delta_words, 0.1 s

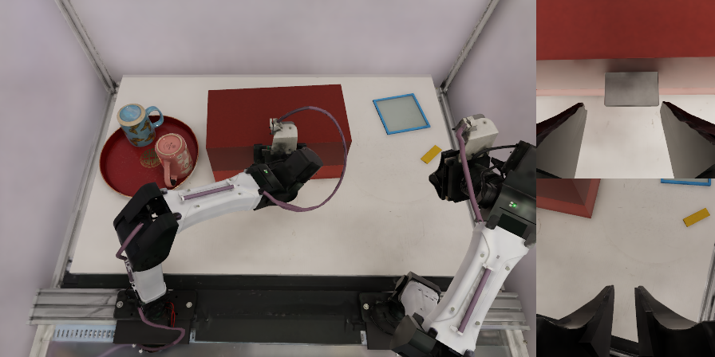R 346 674 382, -21 57 80, 97 -1 26, 22. L 13 827 507, -7 51 86, 100 4 6, 72. Camera 981, -1 87 49, 100 1 0

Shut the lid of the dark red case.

R right 0 tipaway 0 open 1 L left 13 up 46 near 30 tipaway 1 cw 1 tipright 4 open 1
